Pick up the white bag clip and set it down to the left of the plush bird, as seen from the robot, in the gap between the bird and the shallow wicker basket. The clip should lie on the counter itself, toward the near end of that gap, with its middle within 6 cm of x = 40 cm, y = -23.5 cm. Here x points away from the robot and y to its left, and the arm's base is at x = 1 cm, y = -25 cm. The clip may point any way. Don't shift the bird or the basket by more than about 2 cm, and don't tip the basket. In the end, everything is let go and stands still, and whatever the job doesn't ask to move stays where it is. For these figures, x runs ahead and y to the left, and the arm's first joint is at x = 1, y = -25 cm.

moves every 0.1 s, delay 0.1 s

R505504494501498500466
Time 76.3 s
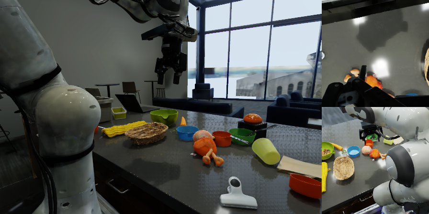C511 R509513404485598484442504581088e433439334

R510508487501495500466
R517513479502493499469
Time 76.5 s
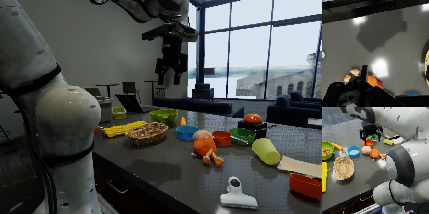C511 R511514403485598484440504580080e433439334

R519515477503491498479
R519516476503490498489
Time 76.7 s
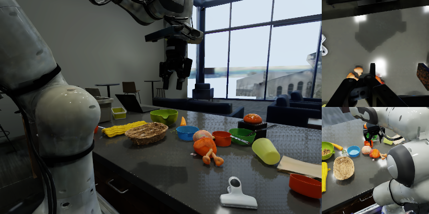C511 R514517399486598485435503576060e432439333

R519516475503490499500
R519516476503491499500
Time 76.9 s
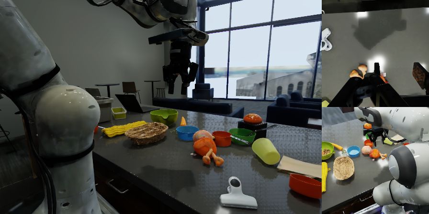C511 R518520393489598486430502571054e431439331

R519517476503491499500
R518518477503490498500
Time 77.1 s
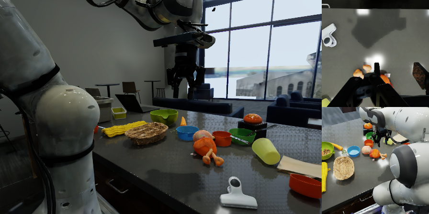C511 R522523388490599487425501567054e431439330

R519517477503490498500
R519517477502491499500
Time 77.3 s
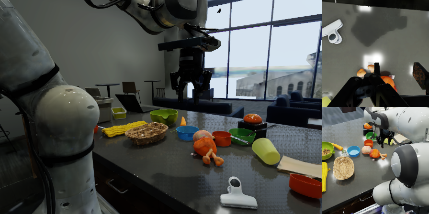C511 R526527384492599489421500561054e431440329

R519518477502491499500
R519519478503491499500
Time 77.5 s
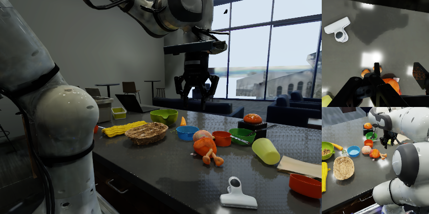C511 R530530379493599490417500556054e432440328

R519520478503491499500
R518520477503490499500
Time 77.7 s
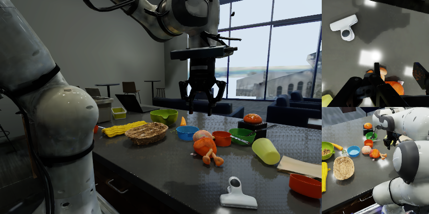C511 R534534374494599492413499550054e433440328

R518520479502490498500
R518521479503491498500
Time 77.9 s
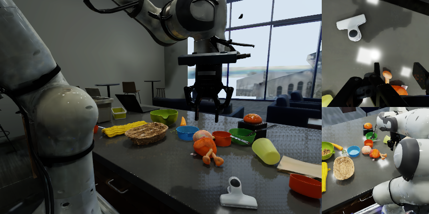C511 R538538370496600493410499543054e434440327

R518522479503491499500
R517523480503490499500
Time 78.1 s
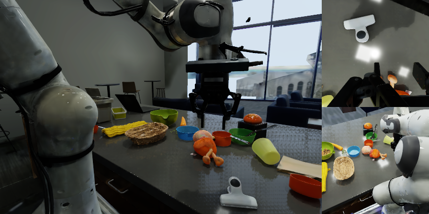C511 R541542365497600495407499537054e436439328

R517524481502490499500
R515525483502491499500
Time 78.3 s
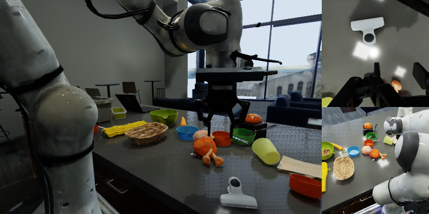C511 R545547361498600497405499530054e439439328

R515526483502491499500
R510516491502494499500
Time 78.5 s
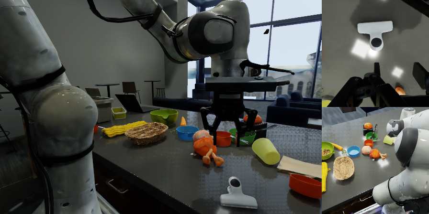C511 R548552357499600498403499524054e442438329

R507515494502497499500
R505515495502497500500
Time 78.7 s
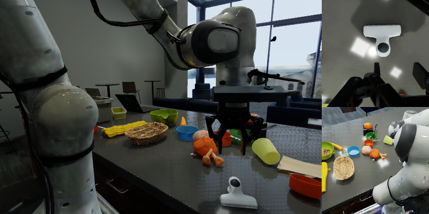C511 R550556355500600499402500520054e445438331

R507520492501496500500
R505512496
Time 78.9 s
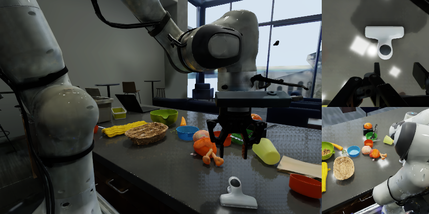C511 R550559353500600500402500518054e447438331

R503508501
R501508500
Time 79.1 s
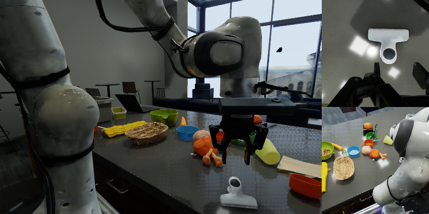C511 R551562353500600500401500516054e449438333

R502511498
R502510499
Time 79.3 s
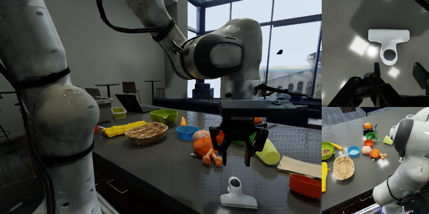C511 R552563352500600500401500516054e450438334

R501508500
R501508500
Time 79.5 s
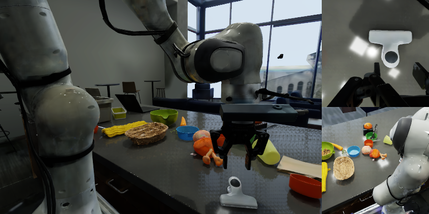C511 R552565352500600500401500516054e452438335

R501508500
R502507500
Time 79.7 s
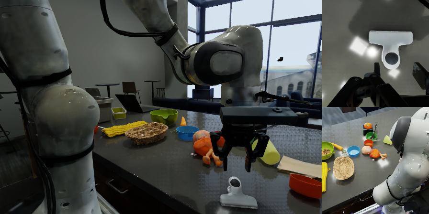C511 R552567352500600500401500516054e453438335

R501504500
hold
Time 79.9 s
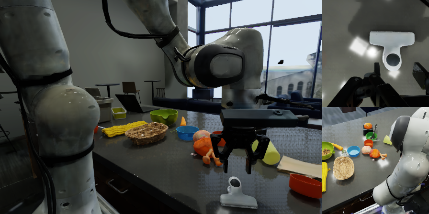C511 R552568352500600500401500516054e454438336

hold
hold
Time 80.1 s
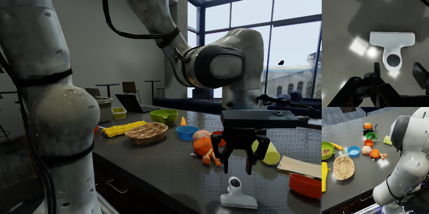C511 R552568351500600500401500516054e454438336

R499512502
R498522502
R499520501500501500500
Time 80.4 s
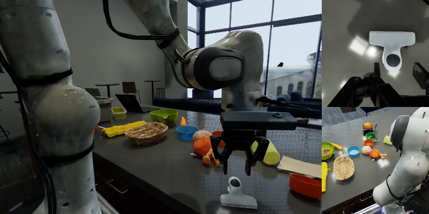C511 R552571352500600500401500516054e455438337

R502515501
R501511501
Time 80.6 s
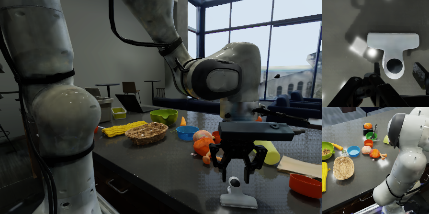C511 R552575352500600500401500517054e459438340

R500515500
R500514500
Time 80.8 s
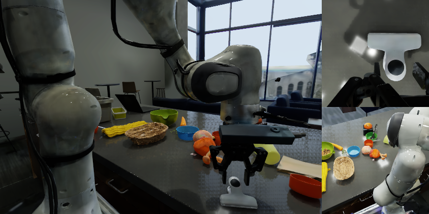C511 R552577352499600500401499517054e460438342

R501509500
R501507500
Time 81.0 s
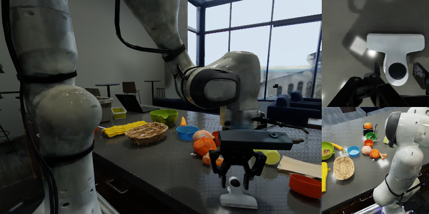C511 R552580352500600500401500517054e463439344

R500507501
R500508501
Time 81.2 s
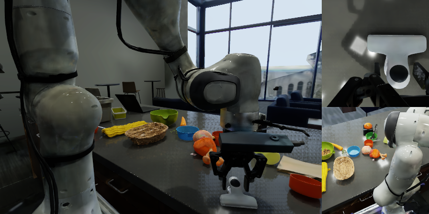C511 R552582352500600500401500517054e464439345

R500507500
R501505500
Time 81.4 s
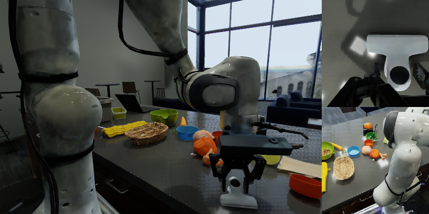C511 R552583352500600500401500517054e465439346

R500503500501500500460
R500501500501500500460
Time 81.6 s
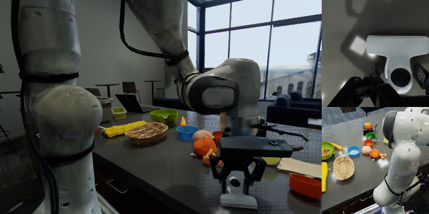C511 R552584352500600500401500517053e466439347

R500500500500500500460
R500500500500500500460
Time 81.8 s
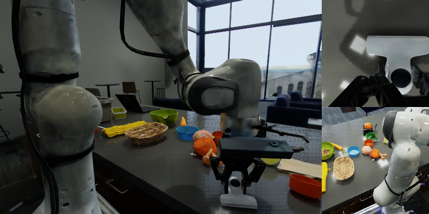C511 R552584352500600501402499517037e466439347

R500500500500500500468
R500500500500500500469
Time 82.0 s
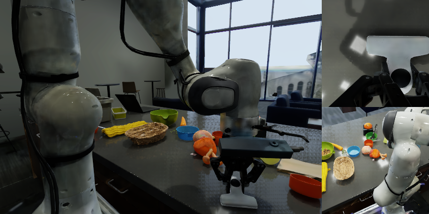C511 R552584352500600501401499517032e466439347

R500500500500500500469
R500491500
R500482500
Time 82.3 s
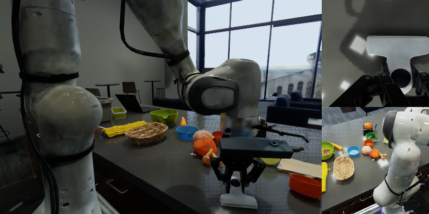C511 R552583352500600501401500517032e465439347

R498464502
R496453503
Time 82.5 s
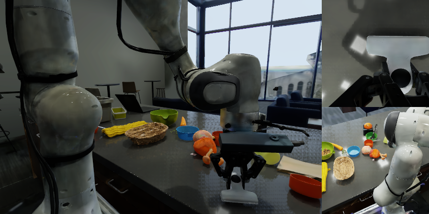C511 R552579353500600501401500517032e462439343

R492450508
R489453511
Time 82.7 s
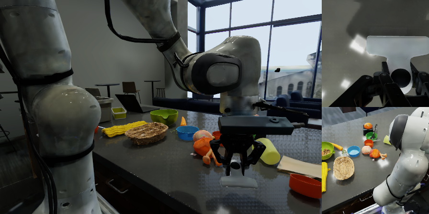C511 R551569354500600502401500517032e454438336

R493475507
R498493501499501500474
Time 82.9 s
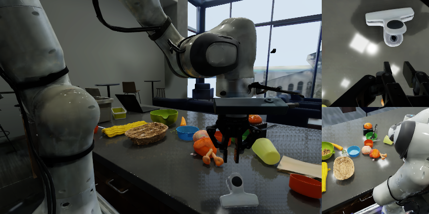C511 R549560356500600502401500517022e447438331

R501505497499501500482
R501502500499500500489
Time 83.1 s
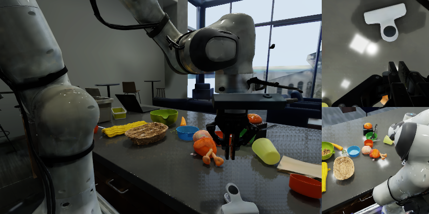C511 R549560356500600501402500518007e446438331

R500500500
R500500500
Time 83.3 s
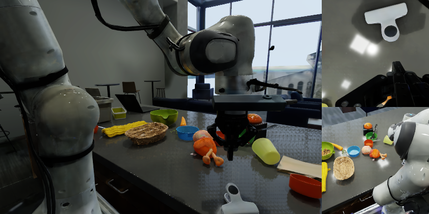C511 R549560356500600501402500518000e447438331

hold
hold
